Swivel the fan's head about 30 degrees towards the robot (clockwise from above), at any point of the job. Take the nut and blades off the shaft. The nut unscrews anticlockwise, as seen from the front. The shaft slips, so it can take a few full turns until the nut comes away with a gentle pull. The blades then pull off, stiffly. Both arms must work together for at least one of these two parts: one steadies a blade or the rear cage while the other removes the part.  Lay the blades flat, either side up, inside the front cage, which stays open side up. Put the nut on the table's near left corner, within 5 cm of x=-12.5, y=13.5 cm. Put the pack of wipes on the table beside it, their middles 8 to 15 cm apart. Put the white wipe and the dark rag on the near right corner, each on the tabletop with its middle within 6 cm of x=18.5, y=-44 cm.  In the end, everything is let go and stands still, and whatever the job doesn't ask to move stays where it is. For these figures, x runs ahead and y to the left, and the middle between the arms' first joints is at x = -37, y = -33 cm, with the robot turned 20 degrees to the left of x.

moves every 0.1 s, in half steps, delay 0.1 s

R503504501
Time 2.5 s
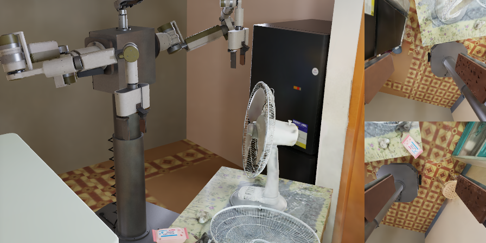C520 R457641604502600498444499417084 L567613764503600500443501418084

R514516503503496498500
R527532504506492494500
R536550503506490491500
R545566503507486488500
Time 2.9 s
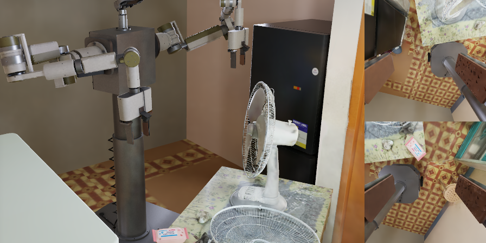C520 R462647604507600501448505415084 L567613764503600500443501418084

R553580503508484487500
R553592503507482486500
R554602505506482484500
R551612504505482482500
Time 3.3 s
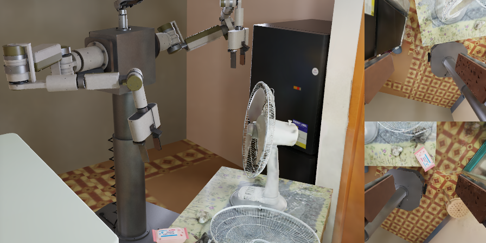C520 R475666604520598507461515409084 L567613764503600500443501418084

R545620503504480481500
R537624504501478480500
R528626506498480479500
R518628509497480481500
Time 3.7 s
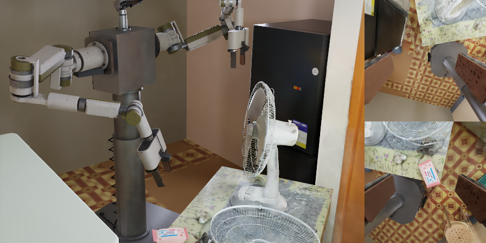C520 R485691604535593511479520404084 L567613764503600500443501418084

R508626512494480480500
R496620512491480479500
R486614514491482482500
R481604515491484482500
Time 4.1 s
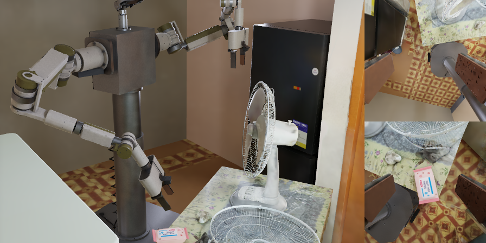C520 R486717605551586510498513401084 L567613764503600500443501418084

R472596519490484485500
R470584520489484488500
R466574521491486489500
R468560521492488491500
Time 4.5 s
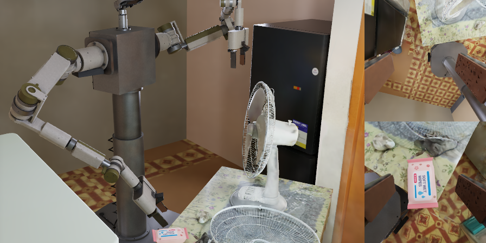C520 R480734607558581509511504401084 L567613764503600500443501418084

R472546519493492493500
R478532514494494494500
R486520512
R497508507
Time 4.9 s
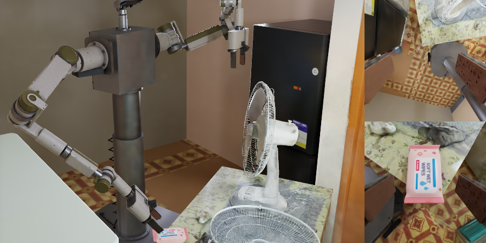C520 R477739609561579508515499401084 L567613764503600500443501418084

R501502504
R501502504
R501502504
R503500505
R502500503
hold
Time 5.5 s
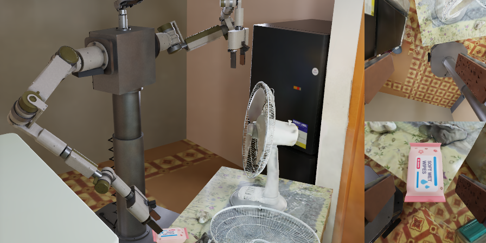C520 R477740609561579508514499401084 L567613764503600500443501418084

hold
hold
R508510502
R514520503
R518522505
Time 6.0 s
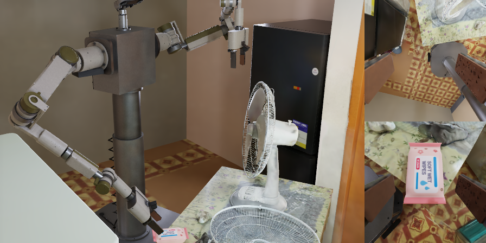C520 R478742610561579508514499401084 L567613764503600500443501418084

R518522505
R516520506
R515520504
R517522503
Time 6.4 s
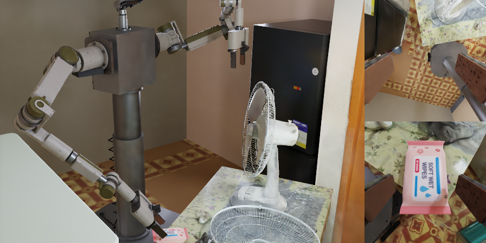C520 R482746610561579508515499401084 L567613764503600500443501418084

R518522505
R518522505
R518522505
R515522504
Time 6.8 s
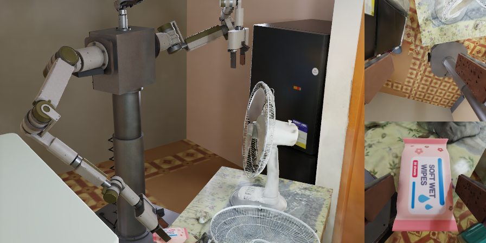C520 R486751611561579508515499401084 L567613764503600500443501418084

R517520503
R515518504
R509512503
R507508503
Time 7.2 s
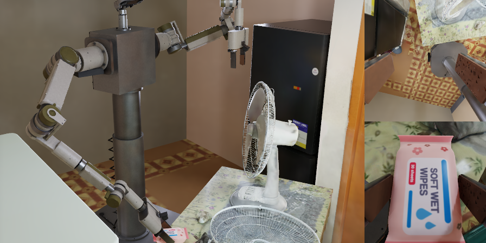C520 R488755611561579508515499401084 L567613764503600500443501418084

R504504502502500499495
R501502502502500499495
R498502501500500500490
R500500500500500500495
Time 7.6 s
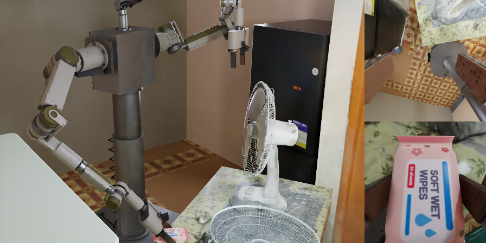C520 R489755611562578509515499401078 L567613764503600500443501418084

R500500500500500500490
R500500500500500500495
R500500500500500500490
R498500501500500500495
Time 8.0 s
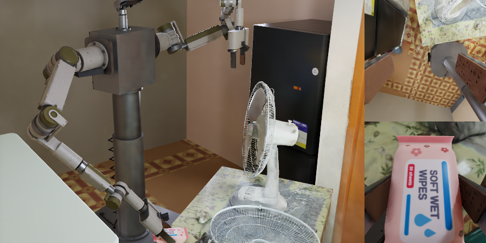C520 R489755611561578509515500401075 L567613764503600500443501418084

R500500500500500500490
R500500500500500500495
R500500500500500500490
R500500500500500500495
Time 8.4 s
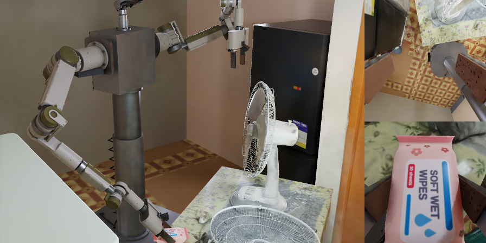C520 R489755611561578509515500401074 L567613764503600500443501418084

R500500500500500500495
R502476503500500500495
R504450509500500500505
R519438535497490499500
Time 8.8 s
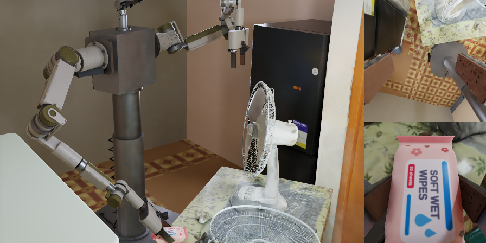C520 R489751613561579509514500401074 L567613764503600500443501418084

R533436564497480499500
R541432579499478498500
R539436577502480499500
R541432579502478499500
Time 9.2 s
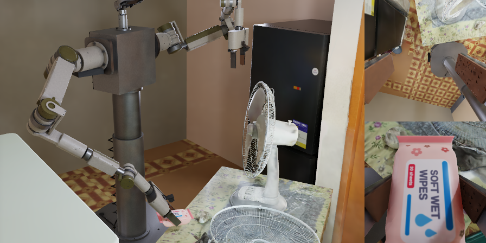C520 R496736630558579519531500405074 L567613764503600500443501418084

R537434577499478498500
R539432580499480498500
R540434581501480497500
R542432580501478497500
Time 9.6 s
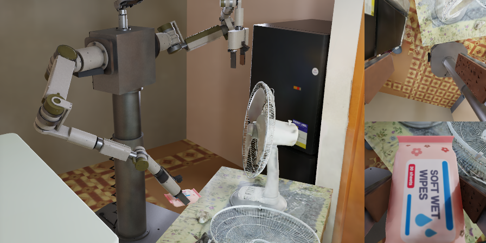C520 R503724645555579526543500410074 L567613764503600500443501418084

R540432581500478500500
R523462545500488500500
R509488511
hold
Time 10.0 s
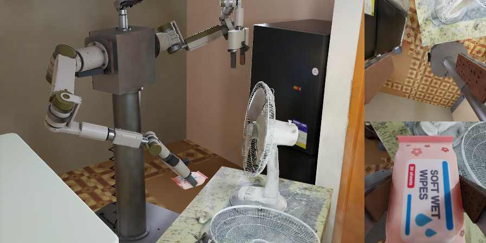C520 R508715656553579532552500415074 L567613764503600500443501418084

hold
hold
R505506504
R519520518
R537538538
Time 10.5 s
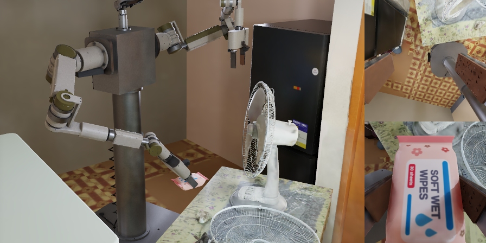C520 R510717656553579532552499415074 L567613764503600500443501418084

R552554559
R562566581498500501500
R569570600
R571570624
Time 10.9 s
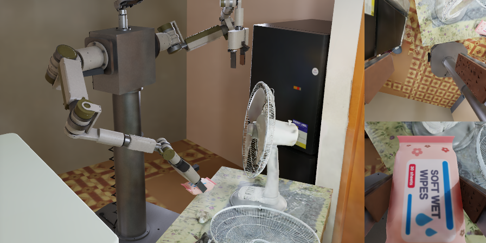C520 R523731671553580530551499414074 L567613764503600500443501418084

R568564645
R561554656
R552540657
R543528659
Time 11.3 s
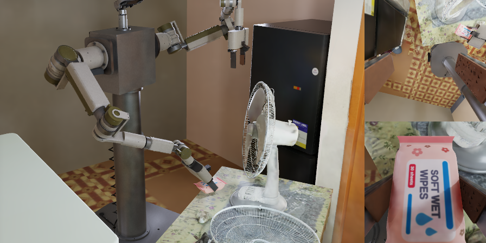C520 R537744705552580530551499414074 L567613764503600500443501418084

R532516642
R525506623
R515500594503500498500
R506498556
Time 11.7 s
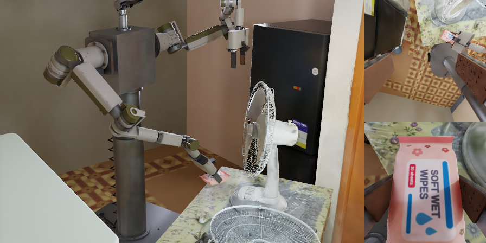C520 R542746728553579531552499414074 L567613764503600500443501418084

R501498523
R501500504
hold
hold
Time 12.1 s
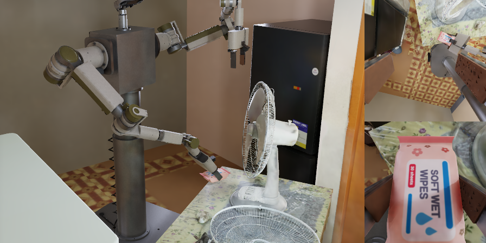C520 R542746728553579531552499414074 L567613764503600500443501418084

hold
R508508497
R514518493
R516524492
R516522494
R514520496
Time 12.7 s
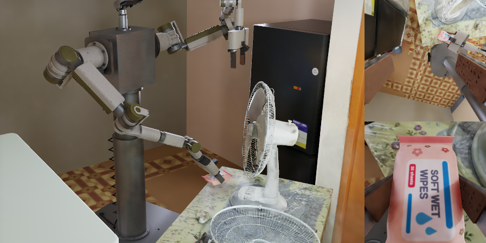C520 R546751727553579531552499414074 L567613764503600500443501418084

R516520494
R516522494499500503500
R511514498
R507506500
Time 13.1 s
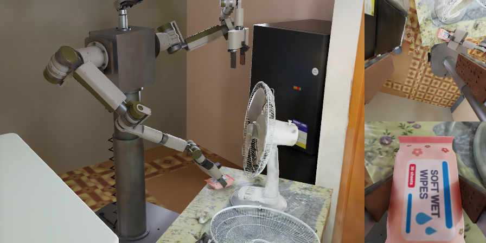C520 R549754725552579531552499414074 L567613764503600500443501418084

R506508498
R504504499500500500514
R500500500500500500510
hold
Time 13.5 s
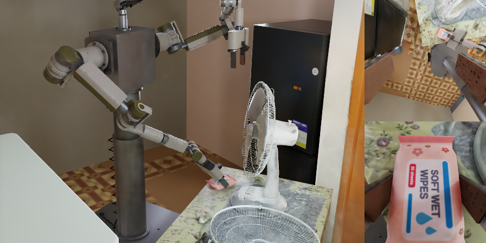C520 R550755726553579531552499414083 L567613764503600500443501418084

hold
hold
hold
R484462491
R468424481
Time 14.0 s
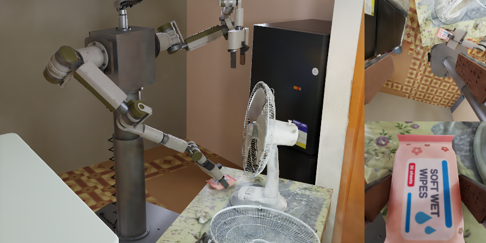C520 R546750725552580531551501414083 L567613764503600500443501418084

R469424443494494506500
R473434420490492514500
R478434416488494515500
R480436412487494516500
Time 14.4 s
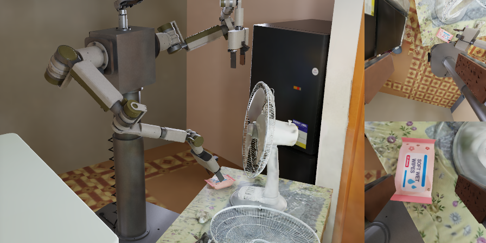C520 R540736709541587527555500417083 L567613764503600500443501418084

R491460451493496507500
R503488483
hold
hold
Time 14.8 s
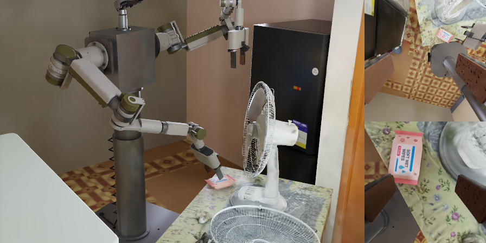C520 R539732705540588526556499417083 L567613764503600500443501418084

hold
R495508474497498502500
R477528407489496509500
R454544334485494517500
R437546287483494521500
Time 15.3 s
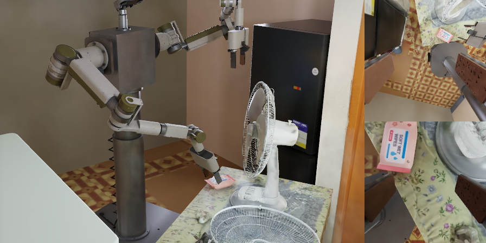C520 R534737688532592522560498420083 L567613764503600500443501418084

R426536285484494520500
R429522319489496517500
R454510384495498511500
R482502455
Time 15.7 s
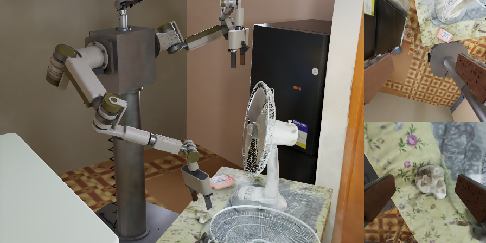C520 R520743650520597515563499422083 L567613764503600500443501418084

R496500491
hold
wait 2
R504510502498498501500
R509522506498494501500
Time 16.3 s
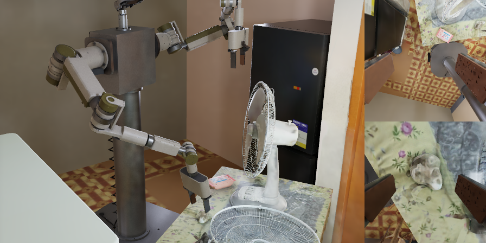C520 R520743650519597515564499423083 L567613764503600500443501418084

R512524511500492500500
R509524511501494502500
R507526507
R504526507
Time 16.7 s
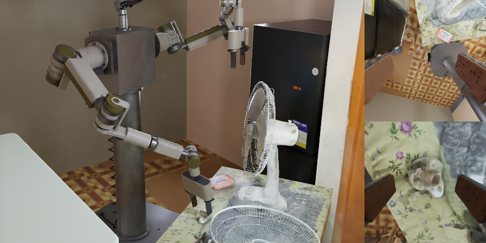C520 R522749651518597515567500426083 L567613764503600500443501418084

R504528507
R504528507
R504526507
R502516503
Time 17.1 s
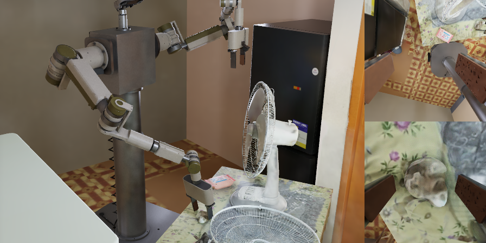C520 R523755652518597515567500426083 L567613764503600500443501418084

R501510504
R501510502
R501506502500498500495
R500500500500500500495
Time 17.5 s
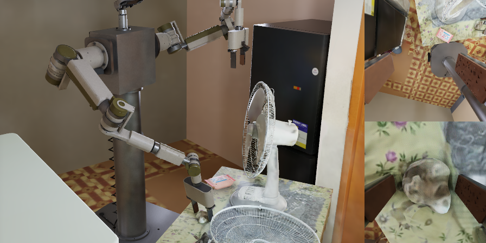C520 R523757653517597516567500426080 L567613764503600500443501418084

R500500500500500500492
R500500500499500498492
R500500500500500500492
R500500500500500500492
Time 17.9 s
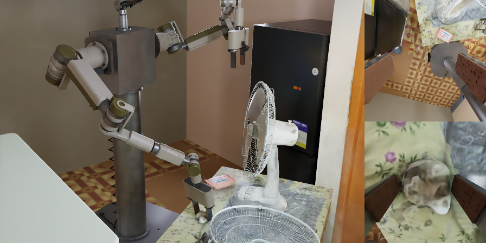C520 R523756653518597516567500426069 L567613764503600500443501418084

R500500500500500500492
R499500498500500500492
R500500500500500500492
R500500500500500500492
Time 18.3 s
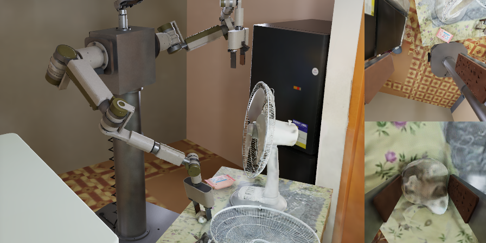C520 R523756652518597516567499426060 L567613764503600500443501418084

R500500500500500500492
R500500500500500500495
R501500502500500500495
R497476495500500500506
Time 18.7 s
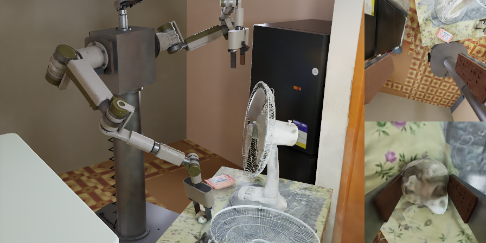C520 R523756653518597516567499426060 L567613764503600500443501418084

R494450492
R474440462500514500500
R455438436500530500500
R446438423497534499500
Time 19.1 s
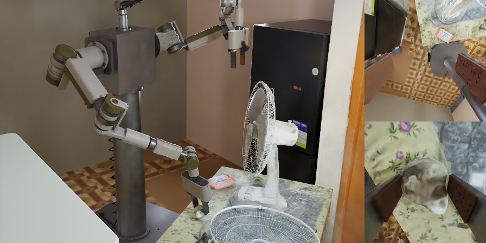C520 R516743645520597513556500417060 L567613764503600500443501418084

R446436426497534499500
R472464454500518500500
R494492484
hold
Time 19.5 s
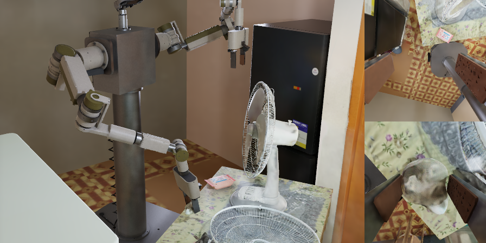C520 R511737637521597510546500411060 L567613764503600500443501418084

hold
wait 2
R490506485500508500500
R466520448500524500500
R436534408500542500500
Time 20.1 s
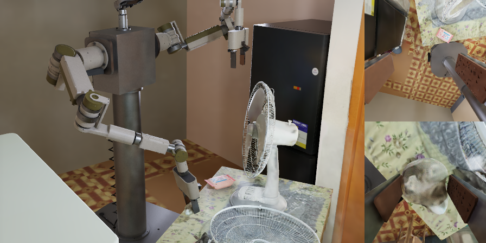C520 R508738633522597509539500408060 L567613764503600500443501418084

R411540381500554500500
R403538380498556501500
R408532398498548501500
R438518436500528500500
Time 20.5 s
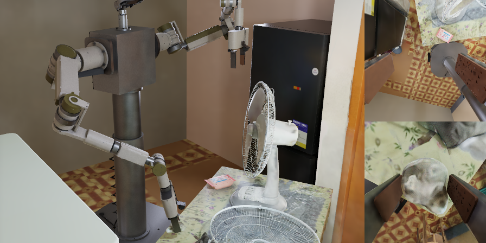C520 R489746607524597499498499400060 L567613764503600500443501418084

R472508473500510500500
R494502494
hold
hold
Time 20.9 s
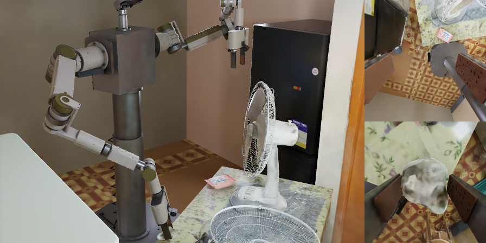C520 R487747606524597498495499400060 L567613764503600500443501418084

hold
R500512500
R500524500
R499528503
R498528501
R498528501
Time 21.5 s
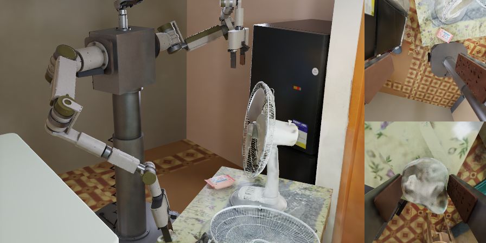C520 R487753606524597498495500400060 L567613764503600500443501418084

R498518501500502500500
R499510503
R500510500
R500506500500500500518
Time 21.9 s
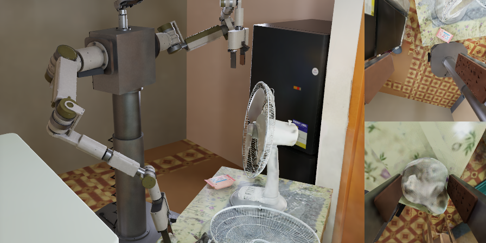C520 R487755606525597498494499400060 L567613764503600500443501418084

R500502500500500500518
R500500500500500500506
hold
hold
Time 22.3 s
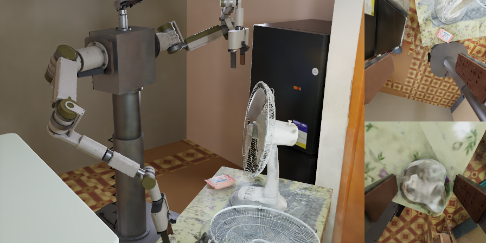C520 R486754606524597498494500400077 L567613764503600500443501418084

hold
R501452502
R500402500
R504432495
R503484493
hold
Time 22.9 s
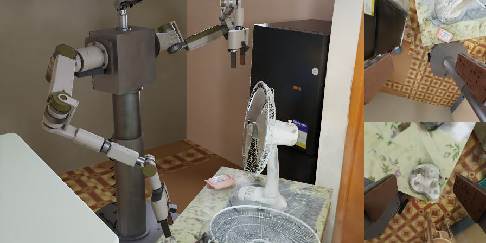C520 R487743606525597498495500400077 L567613764503600500443501418084

hold
R538502496499506496500
R619504490497522485500
R671498494497532478500
R639492506497522481500
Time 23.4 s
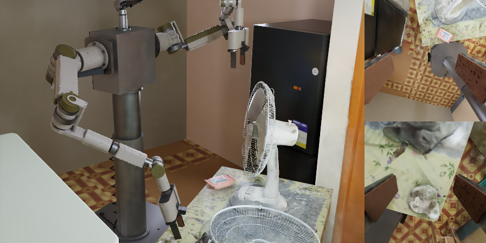C520 R507744604533594493479500402077 L567613764503600500443501418084

R560494508499508491500
R512498504
hold
hold
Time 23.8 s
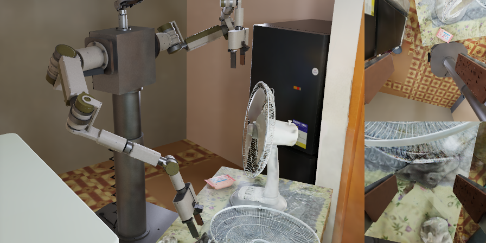C520 R516743605537593491476500403077 L567613764503600500443501418084

hold
R505510497500498500460
R511522495498496501460
R512526497500498500474
R512524497500498500488
